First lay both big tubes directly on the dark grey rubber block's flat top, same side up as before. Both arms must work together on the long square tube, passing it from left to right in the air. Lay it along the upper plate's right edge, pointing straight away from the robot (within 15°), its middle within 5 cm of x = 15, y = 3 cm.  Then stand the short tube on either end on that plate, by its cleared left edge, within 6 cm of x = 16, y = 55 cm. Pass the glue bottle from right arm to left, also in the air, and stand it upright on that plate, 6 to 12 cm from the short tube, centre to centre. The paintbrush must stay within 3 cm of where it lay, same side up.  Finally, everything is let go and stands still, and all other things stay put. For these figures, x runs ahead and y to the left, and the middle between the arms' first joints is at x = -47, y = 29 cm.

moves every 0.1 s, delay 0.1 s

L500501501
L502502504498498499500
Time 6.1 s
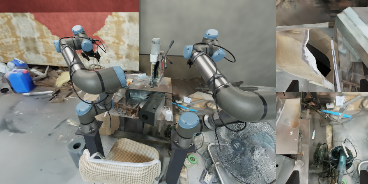C534 R613612497508588546598501481088 L402611533509588547599499484088

L504505510496496498500
L507508516494494496500
L510511521493493496500
L514514525492491496500
L519518529491490497500
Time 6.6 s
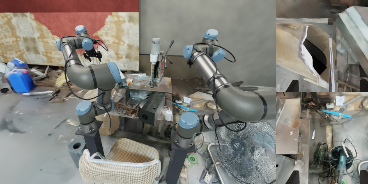C534 R613612497508588546598501481088 L405615538509591541599493492088

L524521532491489498500
L529525534490488499500
L535527535491487500500
L539530534491487501500
L544532532493487502500
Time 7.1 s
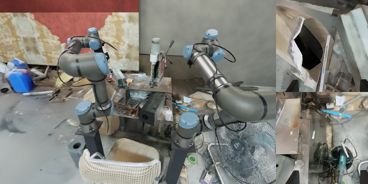C534 R613612497508588546598501481088 L417626553505596529599491511088

L546533530494488503500
L547532526495488503500
L546530522496490503500
L542528518498491503500
L537524514499493503500
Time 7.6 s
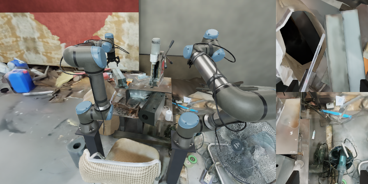C534 R613612497508588546598501481088 L437640565497598520595497530088

L528518510500494503500
L518511505500496502500
L508505503
L503501501
hold
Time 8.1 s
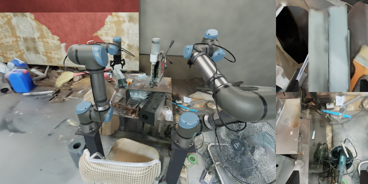C534 R613612497508588546598501481088 L447647568492598519593500536088

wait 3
L501509501
L502528500
L502537499
L501526498
L500509499
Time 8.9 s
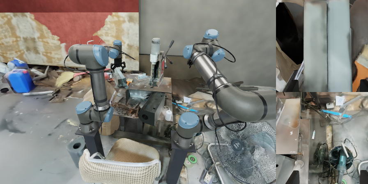C534 R613612497508588546598501481088 L447655569492598520593500536088

hold
hold
hold
hold
L500510500499501500500
L500528500
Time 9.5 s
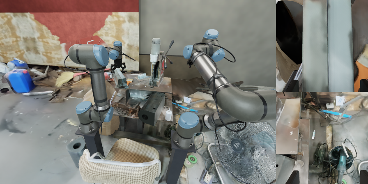C534 R613612497508588546598501481088 L447657568492598519593500536088

L500536500
L500525500
L500508500
hold
hold
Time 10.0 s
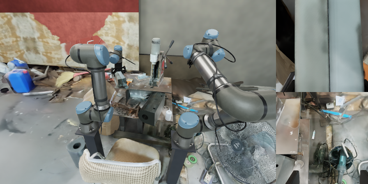C534 R613612497508588546598501481088 L447666568492598519593500536088

hold
L500500500500500500460
L500500500500500500460
L500500500500500500460
L500500500500500500460
L500494500500500500460
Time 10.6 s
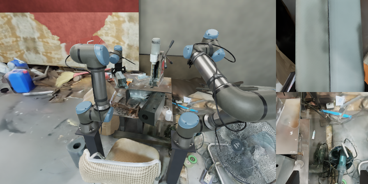C534 R613612497508588546598501481088 L447666568492598519593500536080

L500488500500500500460
L500486500
L500482502
L500482502
L500482502
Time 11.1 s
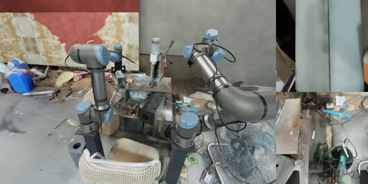C534 R613612497508588546598501481088 L447662568492598518593501536080

L500489502
L500494501
L500496502
L500496502
L500496502
L500496501
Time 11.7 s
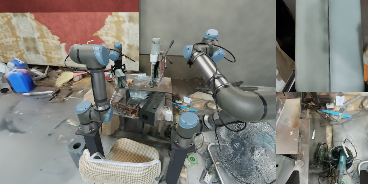C534 R613612497508588546598501481088 L447659568492598518593501536080

L500497501
L500498501
hold
hold
hold
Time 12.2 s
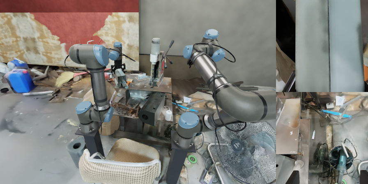C534 R613612497508588546598501481088 L447658568492598519593500536080

L514498489500505500490
L548491459501518500490
L587484416501534499490
L608480378501546499490
L571487412500532499490
L558490408501532499490
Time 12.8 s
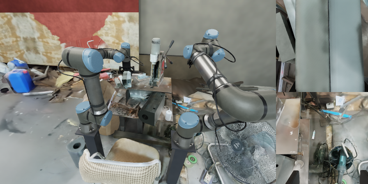C534 R613612497508588546598501481088 L476653540502598521600499496080

L543493413501529499490
L545493405501531499490
L517497455501514500490
L504501488500504500490
hold
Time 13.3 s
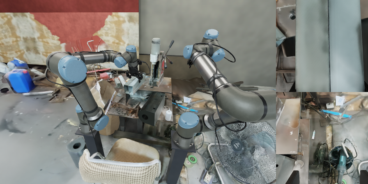C534 R613612497508588546598501481088 L493650509510597521592499461080

hold
hold
L510505498
L536516492500501501490
L571532481
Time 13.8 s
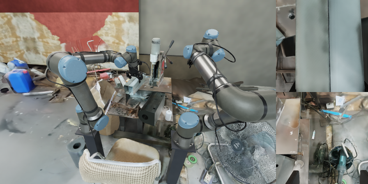C534 R613612497508588546598501481088 L495651509510597520592499460080

L597548465500503501490
L603558451501503501490
L590557445501503501490
L561541456
L528520477
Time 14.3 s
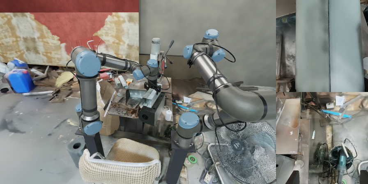C534 R613612497508588546598501481088 L534672492509597521590500457080

L507505494
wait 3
L500504500
L500512500
L500516500
L500512500
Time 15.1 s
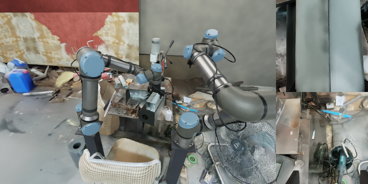C534 R613612497508588546598501481088 L539678489510597521590500457080

L500504500
hold
hold
hold
L499500500500501500514
L499500500500501500508
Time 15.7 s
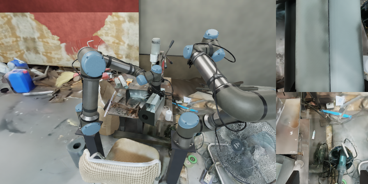C534 R613612497508588546598501481088 L539679489510597521590500457080

L500500500500501500508
L501499500500500499505
L500494499
L500488499
L499484499
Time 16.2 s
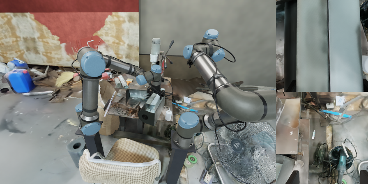C534 R613612497508588546598501481088 L539678489510597521590500456087

L500487500
L500487500
L500486500
L501482500
L500487500
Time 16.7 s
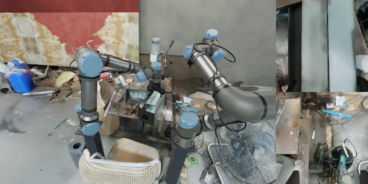C534 R613612497508588546598501481088 L539672489510597521590500456087

L500493500
hold
hold
hold
L500493500500500500467
L500487500500500500467
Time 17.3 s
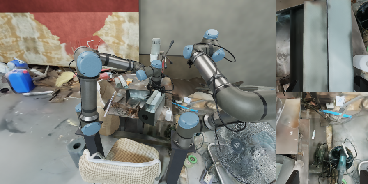C534 R613612497508588546598501481088 L539670489510597521590500456087

L500483500500500500469
L500484500500500500485
L500484500
L500484500
L500490500
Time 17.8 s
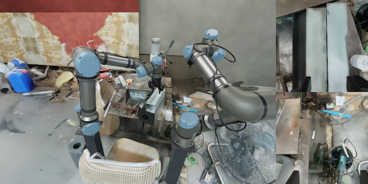C534 R613612497508588546598501481088 L539663489510597521590500456055

L500496500
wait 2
L498501504
L490502514498497500500
L478504528495494499500
L464505541492491497500
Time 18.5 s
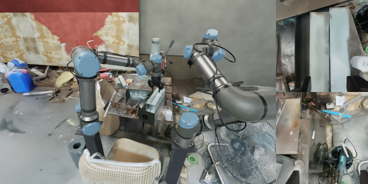C534 R613612497508588546598501481088 L536661493510598519591499459055

L452507550491489495500
L443507556490486494500
L435507559489484492500
L429506558489483490500
L424506554490482488500
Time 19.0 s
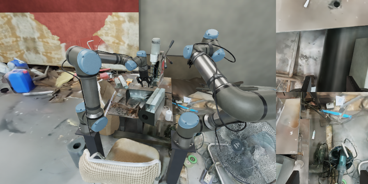C534 R613612497508588546598501481088 L513664515517598508596485478055

L423504549492481486500
L424503543494481485500
L427501537496481485500
L432500532497482486500
L438499526499483486500
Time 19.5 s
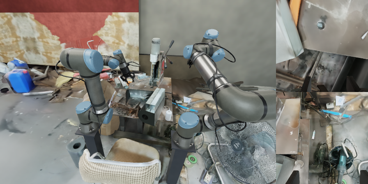C534 R613612497508588546598501481088 L476665536538592507591461512055

L446499521500485487500
L455499515501488490500
L466499511501491493500
L479500505501494496500
L491501502501497498500
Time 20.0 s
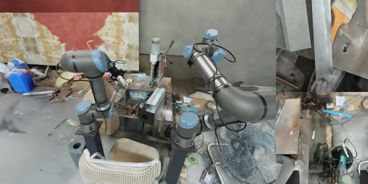C534 R613612497508588546598501481088 L458664542549586515582448526055

hold
hold
hold
hold
L503506502
L510518506
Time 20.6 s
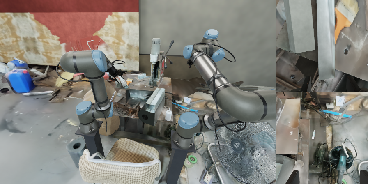C534 R613612497508588546598501481088 L456664543550585517581447527055

L519533510
L525543511499499500500
L525543508
L519532504
L510516501
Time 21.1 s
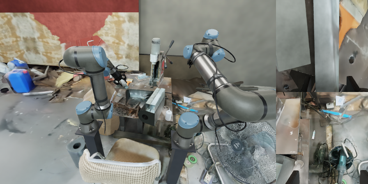C534 R613612497508588546598501481088 L465679547550585517580447528055

L503504500
hold
hold
hold
L500500500500499500460
L500500500500499500460
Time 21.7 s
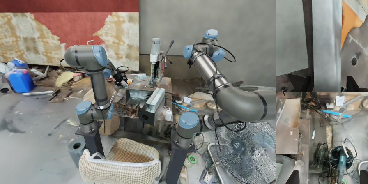C534 R613612497508588546598501481088 L466681547550585517580447528055

L500500500500500500460
L500500500500500500462
L500500500500500500465
L500500500500500500465
L500494500500500500465
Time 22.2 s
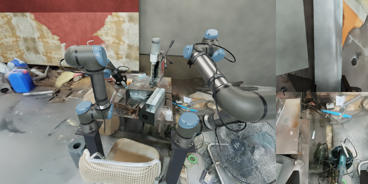C534 R613612497508588546598501481088 L466681547550585517580447529035

L500488500
L500483501
L500483501
L500483501
L500482501
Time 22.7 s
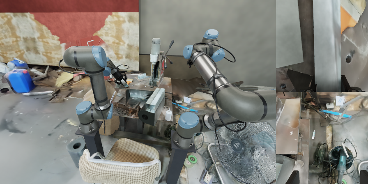C534 R613612497508588546598501481088 L466676547550585517580448529035

L500488501
L500494501
hold
hold
L506497497501500499490
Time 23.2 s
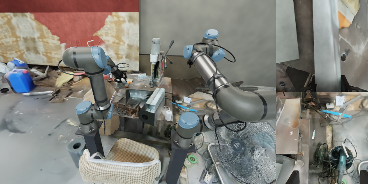C534 R613612497508588546598501481088 L466673547550585517580447529035

L523490487504500496490
L546480469507500492490
L567470448509501488490
L578462427509502484490
L580457407509505480490
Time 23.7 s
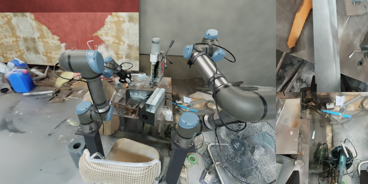C534 R613612497508588546598501481088 L484665535558578524574437523035

L573456390507507477490
L560457379504510476490
L544461378501511477490
L528468387500512480490
L514477409499510485490
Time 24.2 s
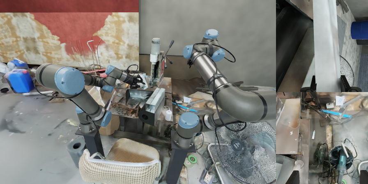C534 R613612497508588546598501481088 L513646486584551520550414509035

L506486441499507490490
L501494473499503496490
L500499493
hold
hold
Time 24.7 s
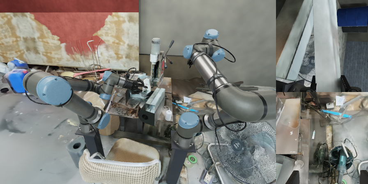C534 R613612497508588546598501481088 L515642466590541513541409506035

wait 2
R496501502
R485504506502500503500
R467509511505500507500
R449514514507500511500
R433517514508500514500
R421520511507499517500
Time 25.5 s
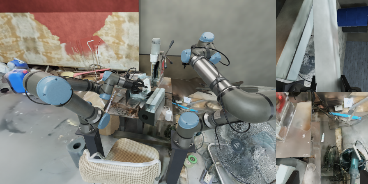C534 R600615501500586552598511481088 L515641466590541513541409506035

R412522504506499521500
R407524496504498524500
R406524486502498525500
R408525477499496526500
R414523470497496525500
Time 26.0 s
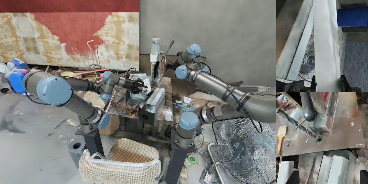C534 R556626498468576556587548485088 L515641466590541513541409506035

R424522465494495524500
R436519463493496521500
R450517466493496517500
R463512472494496513500
R478508482496497508500
